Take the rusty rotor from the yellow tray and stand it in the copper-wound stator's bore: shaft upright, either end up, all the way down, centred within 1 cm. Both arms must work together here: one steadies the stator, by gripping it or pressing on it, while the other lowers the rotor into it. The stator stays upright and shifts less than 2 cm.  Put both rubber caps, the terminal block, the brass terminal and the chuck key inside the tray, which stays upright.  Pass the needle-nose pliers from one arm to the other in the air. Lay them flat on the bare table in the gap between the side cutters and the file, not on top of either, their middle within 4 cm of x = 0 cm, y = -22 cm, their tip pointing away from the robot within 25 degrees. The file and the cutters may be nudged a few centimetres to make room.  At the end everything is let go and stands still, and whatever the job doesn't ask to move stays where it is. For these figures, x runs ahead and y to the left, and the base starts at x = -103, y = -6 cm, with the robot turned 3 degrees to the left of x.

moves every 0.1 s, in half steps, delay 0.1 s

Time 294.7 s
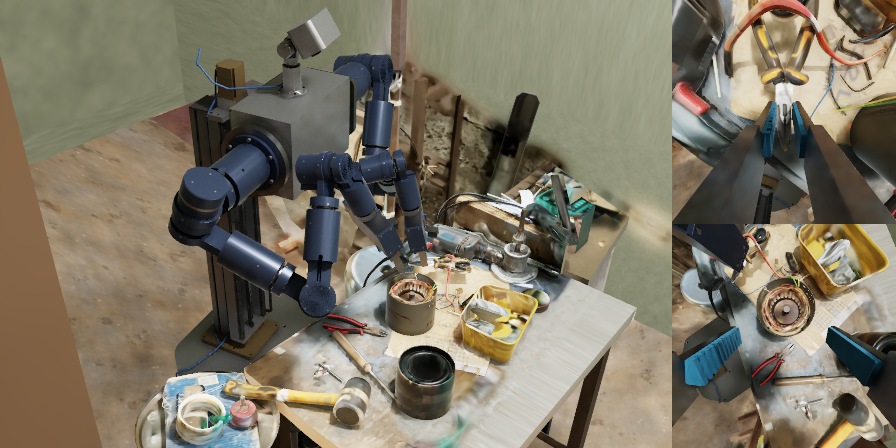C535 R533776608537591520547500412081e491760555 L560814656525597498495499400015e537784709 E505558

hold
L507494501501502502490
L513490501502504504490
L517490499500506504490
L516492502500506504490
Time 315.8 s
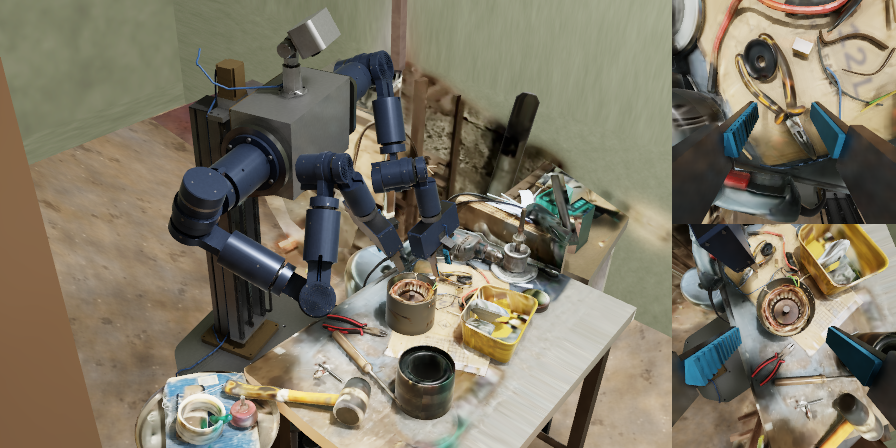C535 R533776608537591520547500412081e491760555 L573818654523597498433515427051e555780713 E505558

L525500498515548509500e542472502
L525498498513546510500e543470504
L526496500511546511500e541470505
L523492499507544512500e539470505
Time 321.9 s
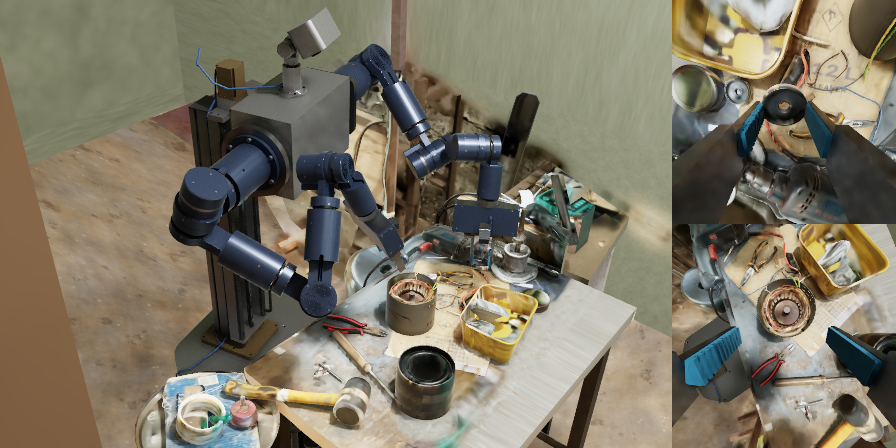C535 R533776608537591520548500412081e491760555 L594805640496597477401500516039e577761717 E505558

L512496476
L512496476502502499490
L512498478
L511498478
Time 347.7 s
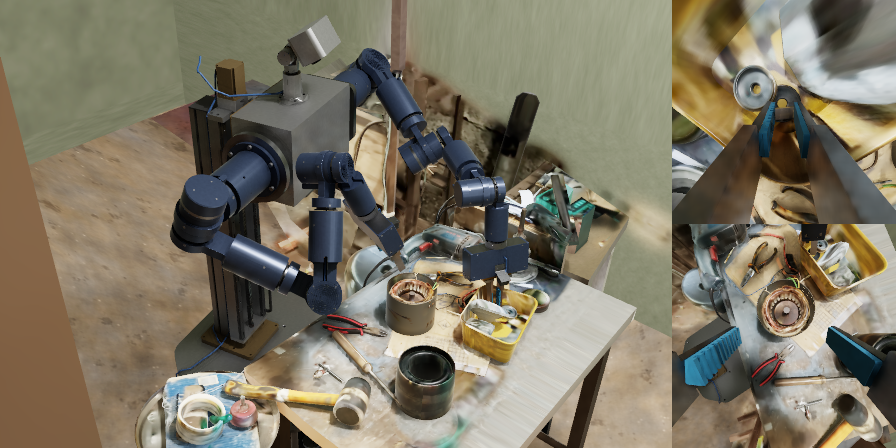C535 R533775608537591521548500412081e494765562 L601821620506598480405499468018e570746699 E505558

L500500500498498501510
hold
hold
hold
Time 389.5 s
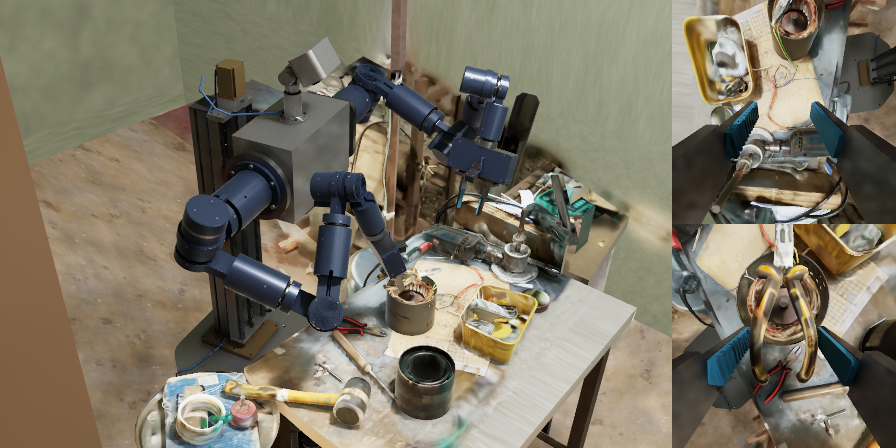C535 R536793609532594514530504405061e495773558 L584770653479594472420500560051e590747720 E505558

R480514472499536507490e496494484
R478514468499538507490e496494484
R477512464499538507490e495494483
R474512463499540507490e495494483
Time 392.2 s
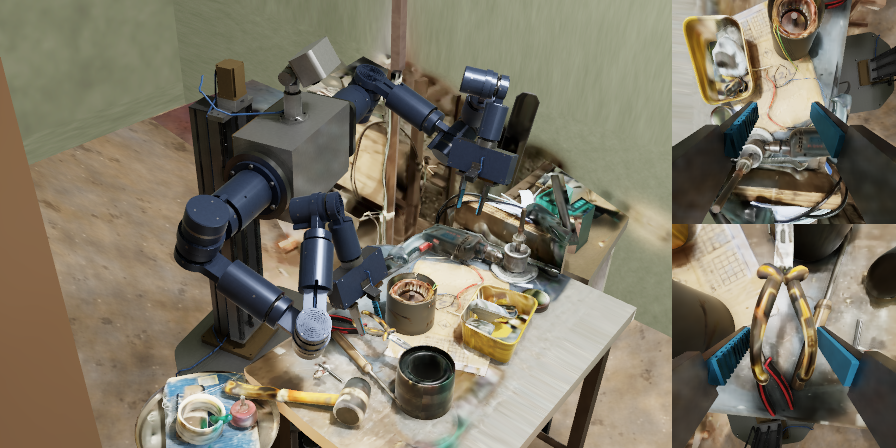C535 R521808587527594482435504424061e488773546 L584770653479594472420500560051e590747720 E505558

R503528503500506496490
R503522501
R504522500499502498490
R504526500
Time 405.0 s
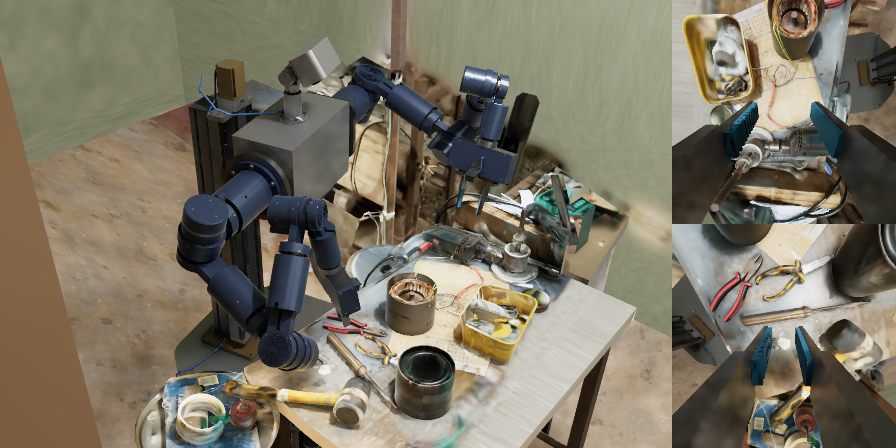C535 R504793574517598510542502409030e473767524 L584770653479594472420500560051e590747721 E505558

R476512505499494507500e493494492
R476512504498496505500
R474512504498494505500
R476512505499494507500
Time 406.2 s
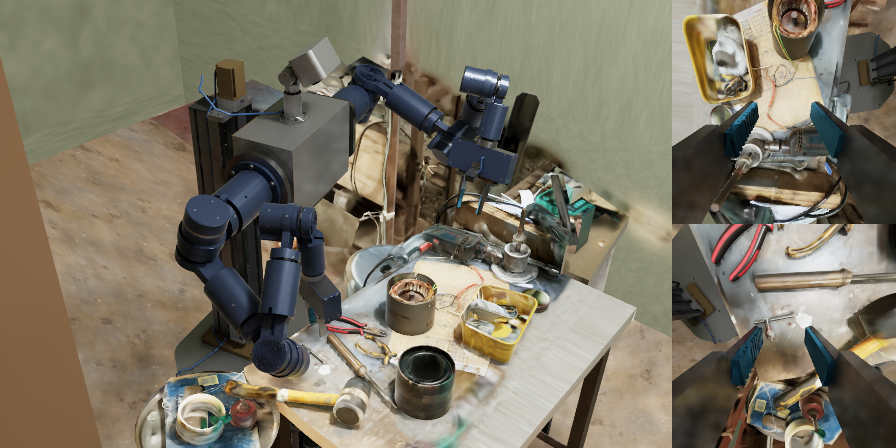C535 R490802577504600509551506414040e470771524 L584770653479594472420500560051e590747721 E505558

R478516505498496505500
R482514503e489502494
R486516503e486504493
R488518503
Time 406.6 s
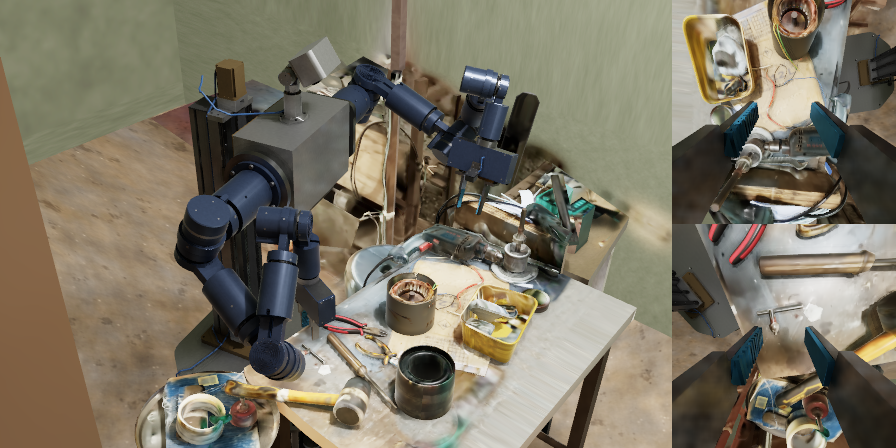C535 R485805578501600508553506415040e468773524 L584770653479594472420500560051e590747721 E505558

R490516502501498502500
R490514502
R493514503
R494512502
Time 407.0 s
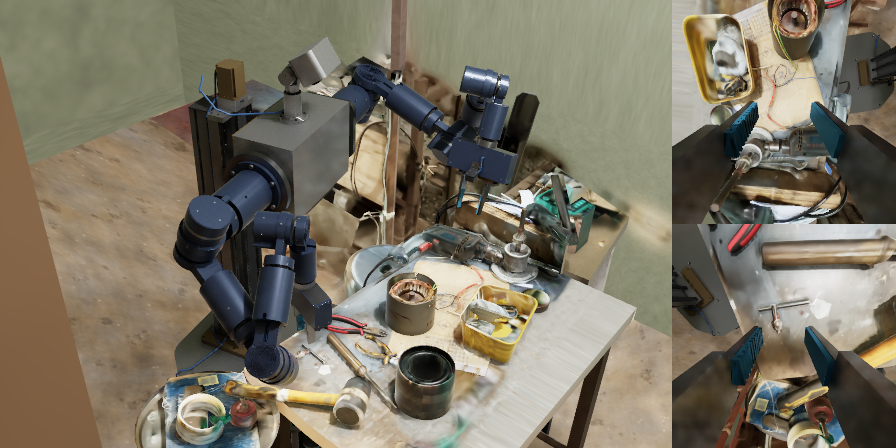C535 R483808578500600508554507416040e466775524 L584770653479594472420500560051e590747721 E505558

R494510500
R494510500
R494510502
R494508502
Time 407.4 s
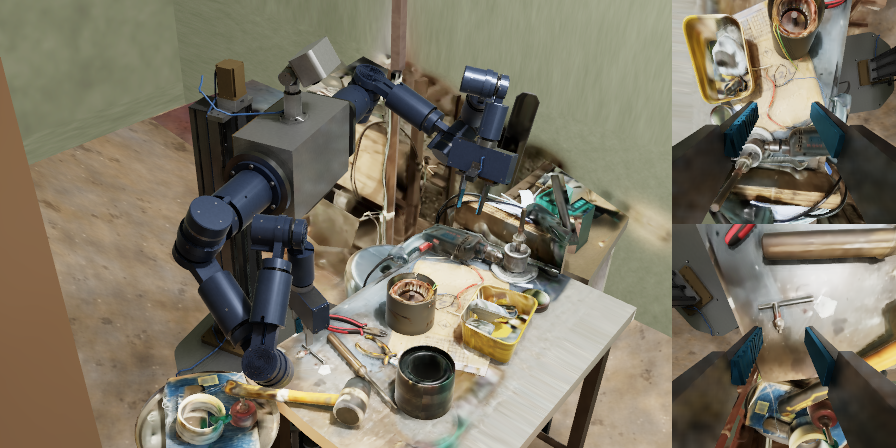C535 R482811579500600508554507416040e464777524 L584770653479594472420500560051e590747721 E505558

R496506500e493496494
R496506500e493494492
R496506502
R496506502
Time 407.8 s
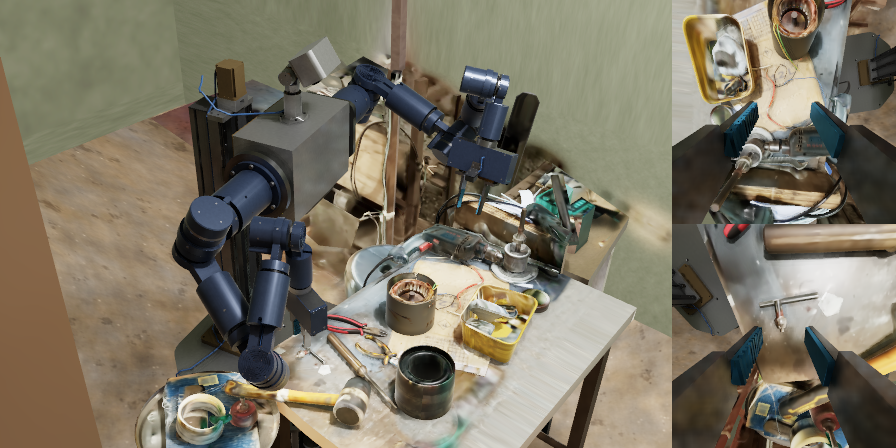C535 R481812579500600508554507416040e462777523 L584770653479594472420500560051e590747721 E505558

R498504501
R498504501
R498504501
R497504499
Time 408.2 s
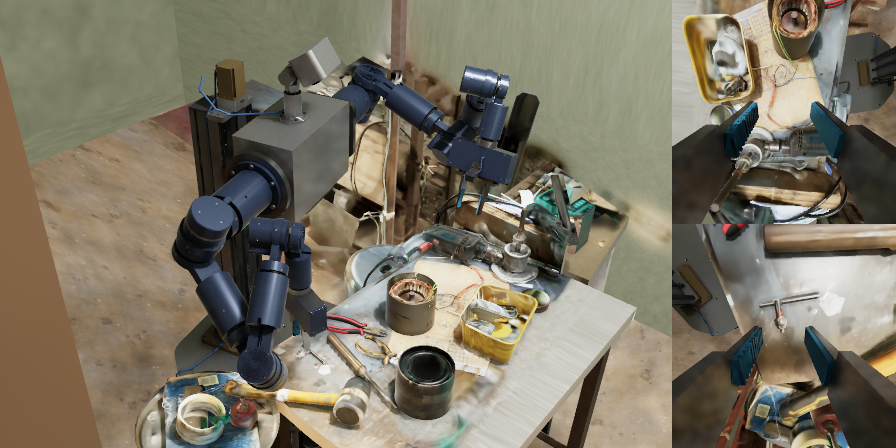C535 R480813579500600508554507416040e462778523 L584770653479594472420500560051e590747721 E505558

R498506501
R496506502
R496504502
R498504501
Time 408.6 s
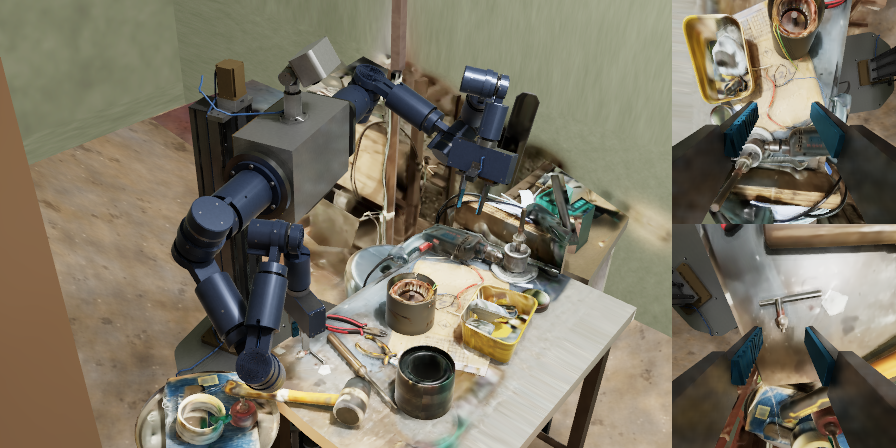C535 R480814579500600508554507416040e461779523 L584770653479594472420500560051e590747721 E505558

R498504501
R498504501
R498504501
hold
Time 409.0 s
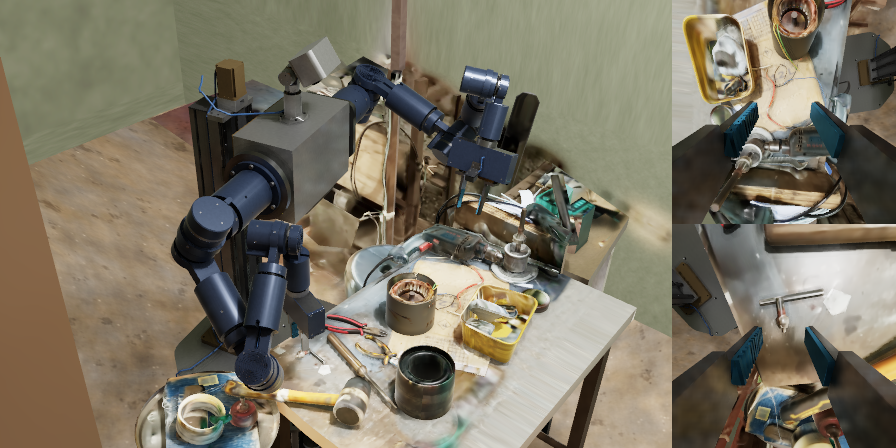C535 R479815579500600508554507416040e460779523 L584770653479594472420500560051e590747721 E505558

hold
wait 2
R498512501498498501494
R499524503498496501494
R499528503497496499500
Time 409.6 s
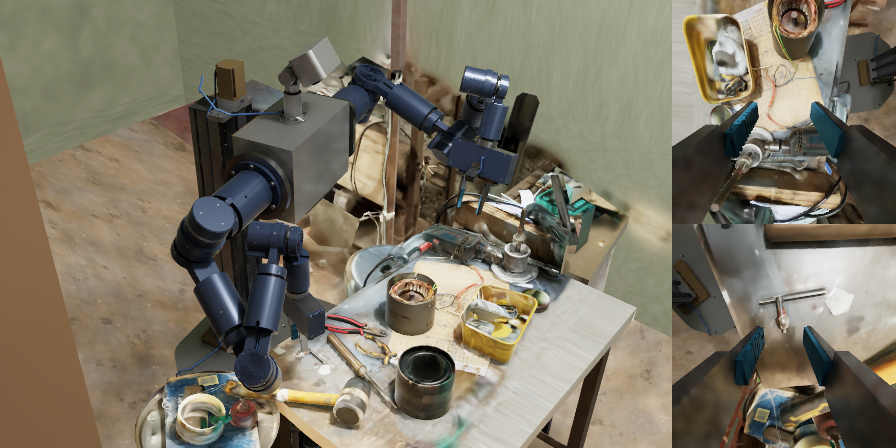C535 R479816579500600507555506417037e460781524 L584770653479594472420500560051e590747721 E505558

R497528503497496499500
R497516503
R499518503
R501526502
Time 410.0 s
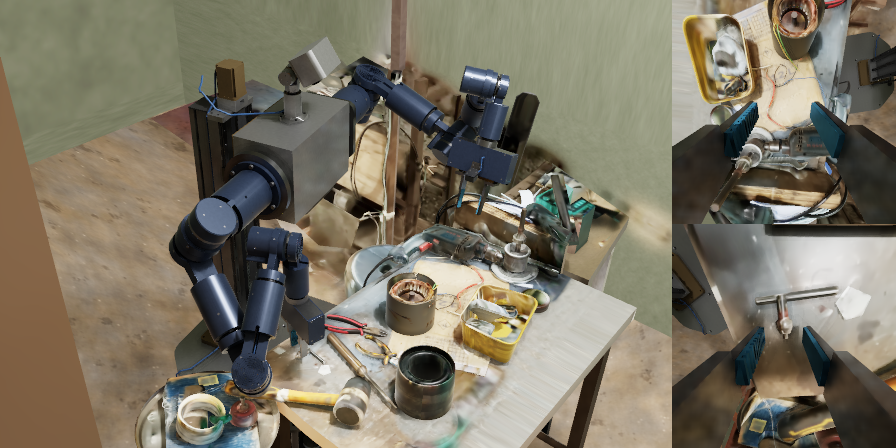C535 R479821580500600506557505418036e457785526 L584770653479594472420500560051e590747721 E505558

R499520503
R498514501
R500516500
R501514502
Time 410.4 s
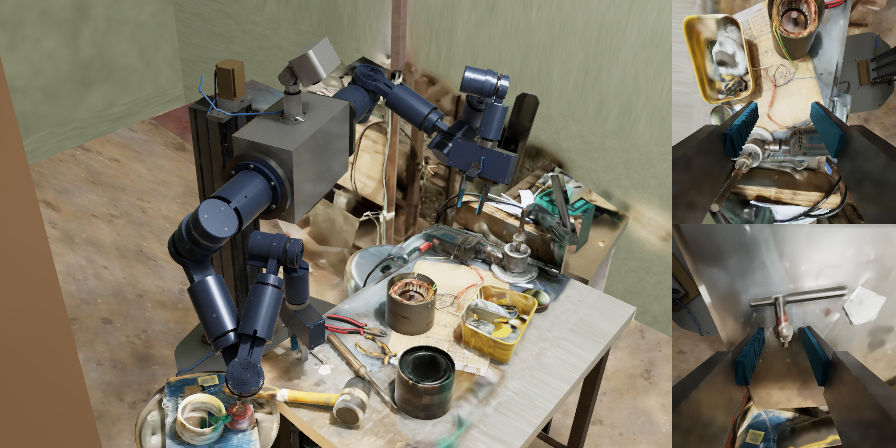C535 R479826580500600506557505418036e453788527 L584770653479594472420500560051e590747721 E505558

R501508502
R500504500e494494492
Re496492491
R498500501500500500465
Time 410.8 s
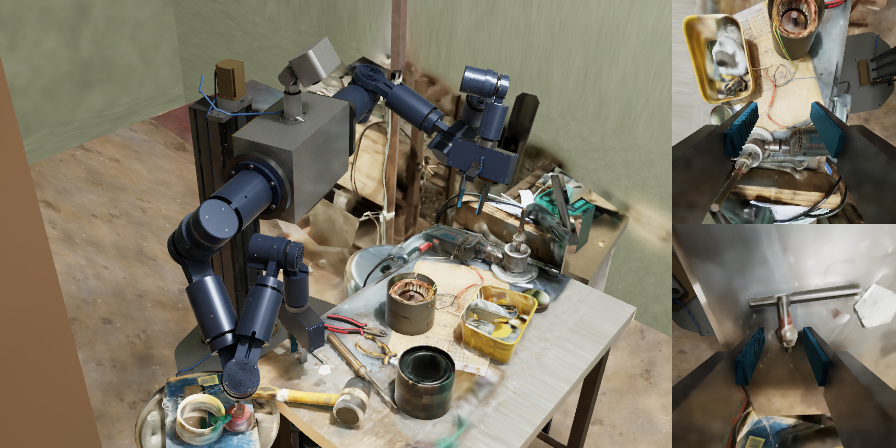C535 R478827581500600506557505418036e452789527 L584770653479594472420500560051e590747721 E505558

R500500500500500500465
R500502500500500500484
R500500500500500500484
R500500500500500500484
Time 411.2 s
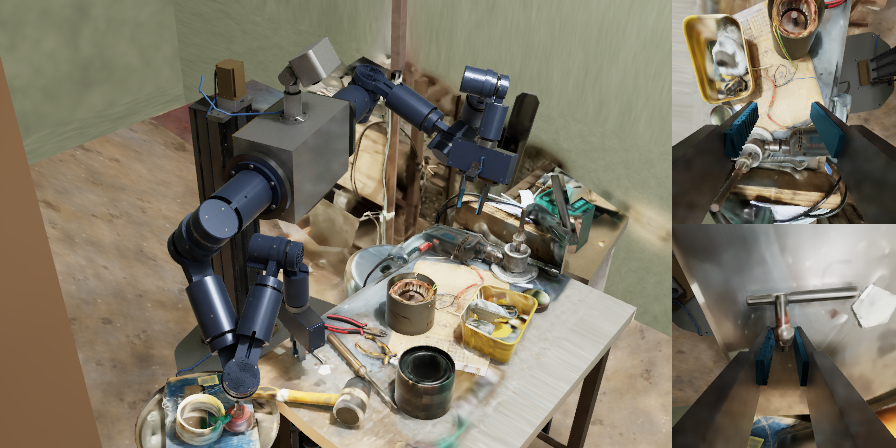C535 R478827581500600506557505418018e453788527 L584770653479594472420500560051e590747721 E505558

R502484499
R506468500
R519452499501502497490e543454484
R529442497e549444482
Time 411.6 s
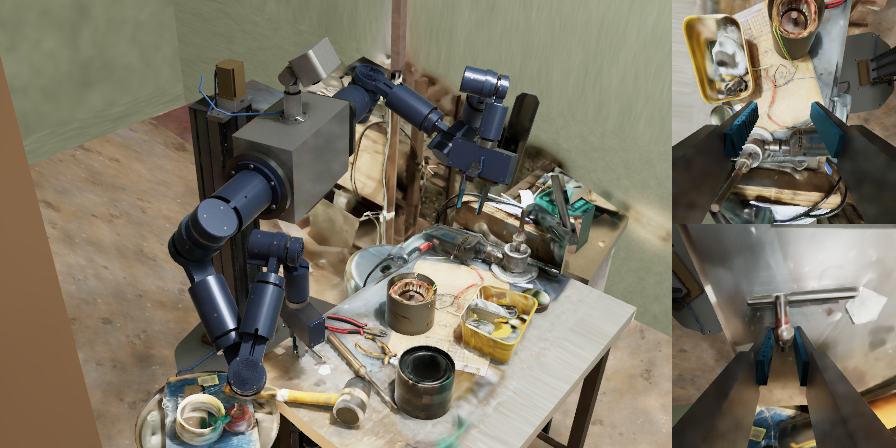C535 R480821581500600506557505418018e458784526 L584770653479594472420500560051e590747721 E505558

R548428491500508494490
R563420489502514488490
R569416489501516487490
R571414488501518487490
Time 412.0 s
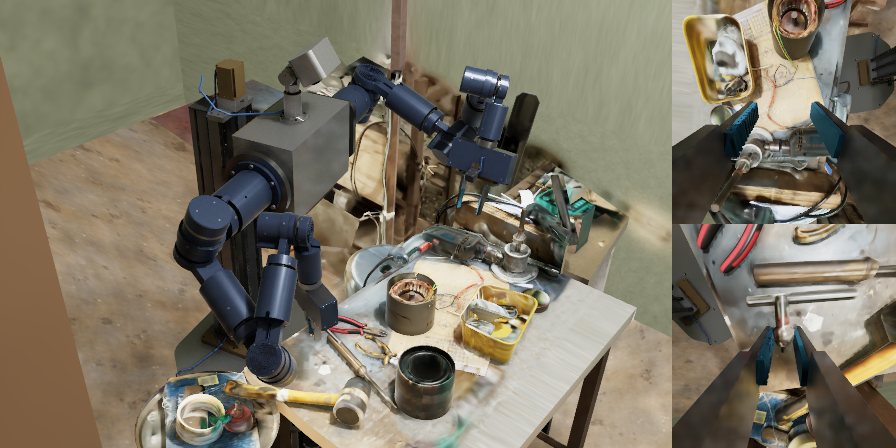C535 R490807579506600507550503413018e468773525 L584770653479594472420500560051e590747721 E505558

R571414488502516488490
R571412488502516488490e588508578
R540452497501508493490
R508492503
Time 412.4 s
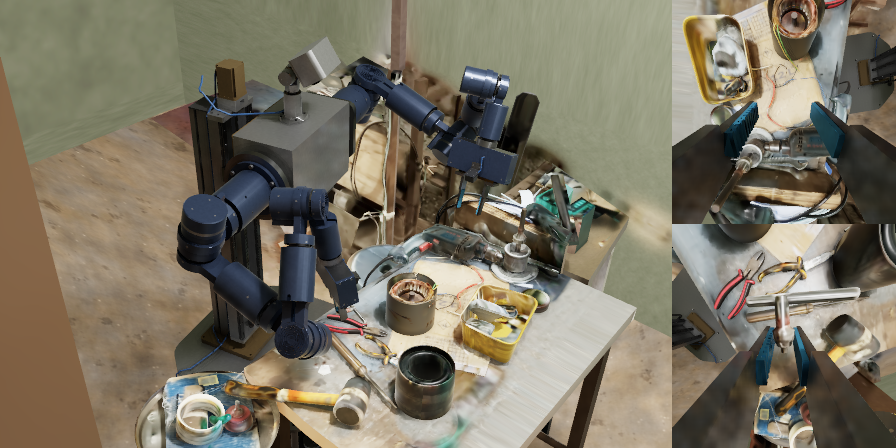C535 R505789576515599507538500408018e481767532 L584770653479594472420500560051e590747720 E505558

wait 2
R504500505e503500503
R519498520507504501490e508500510
R538494541513508501490e514502518
R556492557520510501490e522502528
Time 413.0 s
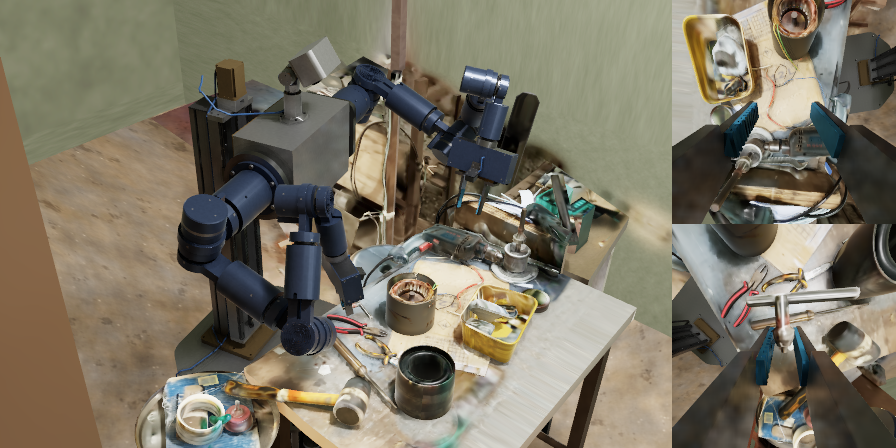C535 R508788579516598510536504407018e484768535 L584770653479594472420500560051e590747721 E505558

R574492569522512502490e525502535
R592494577524518501490e531500544
R607496581524520501490e533500549
R620502581522522500490e534500557
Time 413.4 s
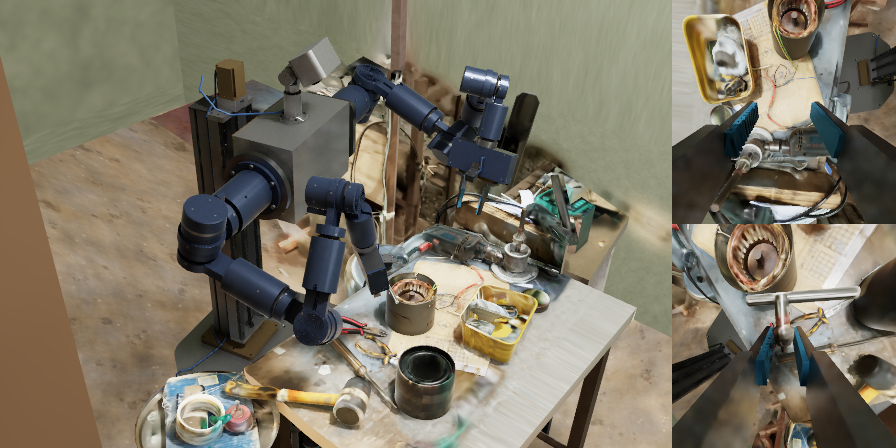C535 R526786595517595525525520405018e490768543 L584770653479594472420500560051e590747721 E505558

R631508576516526498490e535500564
R634518568511526495490e532498567
R635526559507524491490e528498568
R634534547502524488490e525498572
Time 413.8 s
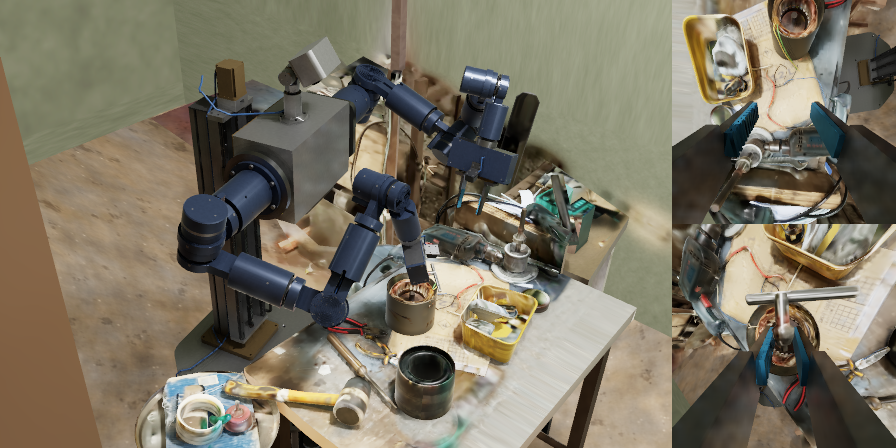C535 R555789610525591532508531405018e497767557 L584770653479594472420500560051e590747721 E505558

R625540535495522489490e522496573
R612542525488518487490e518494570
R599540515485516485490e515494567
R588536509483512485490e509494563
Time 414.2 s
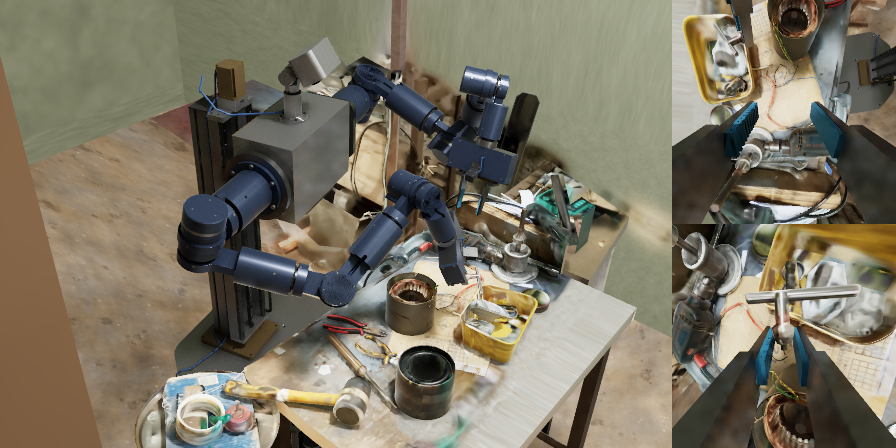C535 R582798616539590522495526403018e502766572 L584770653479594472420500560051e590747721 E505558

R574532502481508486490e506492558
R558524500482506488490e505494548
R543518500485504491490e503494540
R530510499488502492490e501496528
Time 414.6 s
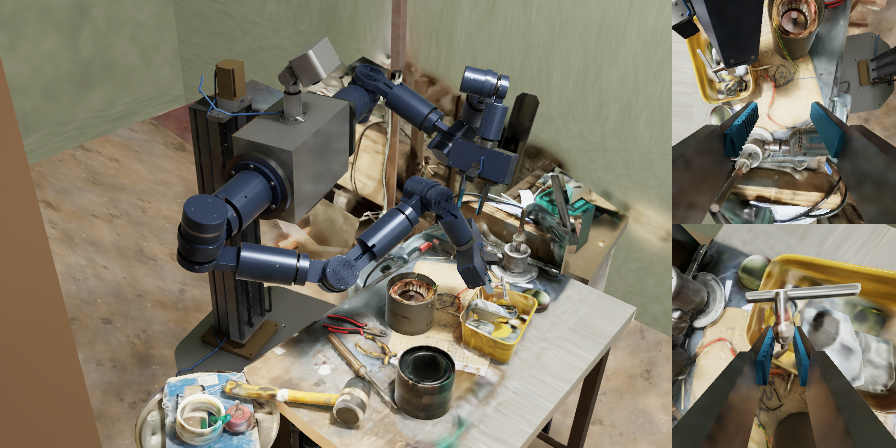C535 R597804617548587507491513401018e503765583 L584770653479594472420500560051e590747721 E505558

R517506499494500496490e500498515
R505504502e500500506
hold
hold
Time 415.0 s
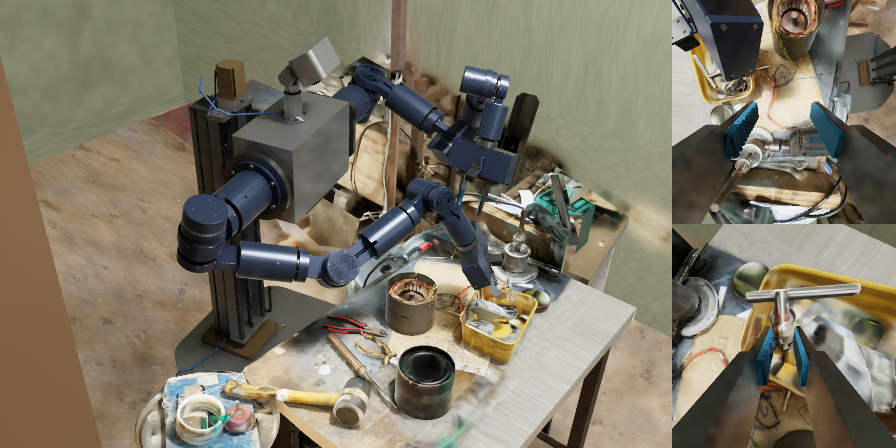C535 R600806616550586503491509401017e503764586 L584770653479594472420500560051e590747721 E505558

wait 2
R504510500
R511522500
R511526500
R506516500499502498490
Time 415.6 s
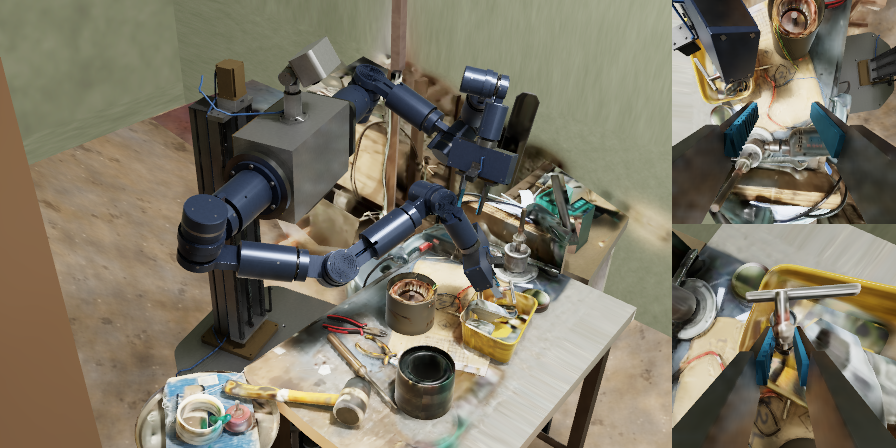C535 R602808616550586504491510401017e503764587 L584770653479594472420500560051e590747721 E505558

R507516501
R509526501
R511526500
R507516501e504490498
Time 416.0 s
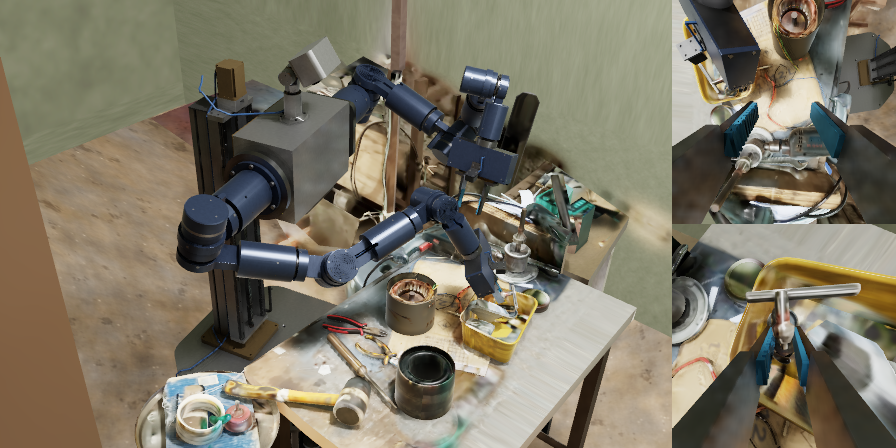C535 R604813616551586503490509401017e503765588 L584770653479594472420500560051e590747721 E505558

R504516500e503492497
R504522498
R502520499
R500516500
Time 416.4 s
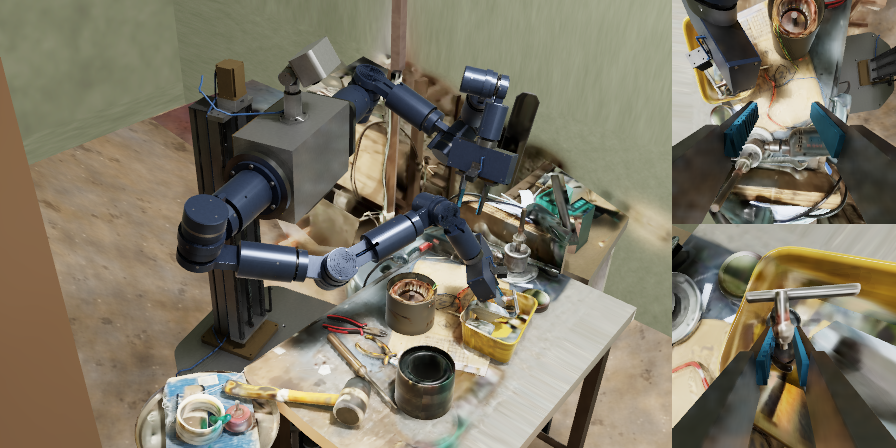C535 R605816617551586503490509401017e503765588 L584770653479594472420500560051e590747721 E505558

R499508498
hold
R500502500498500501514
R500502500498500501510
